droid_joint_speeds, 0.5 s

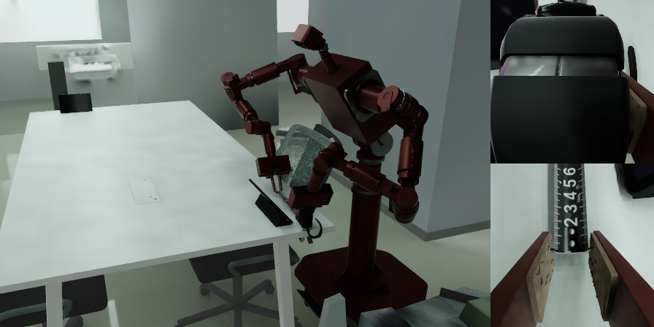R joints 12 76 -18 -100 56 37 13, 257 -54 31, 4 58 -81, 100 -8 -1, 21. L joints 21 55 -39 -114 -69 82 39, 284 251 61, -7 -50 -87, -99 13 0, 43. Camera 1042 1675 839, -32 -88 -34, -94 34 0

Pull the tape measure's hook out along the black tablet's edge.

[0.00, -0.01, -0.01, 0.00, -0.01, -0.01, 0.00, 1.00, 0.02, 0.02, -0.07, 0.06, -0.02, 0.07, 0.08, 1.00]
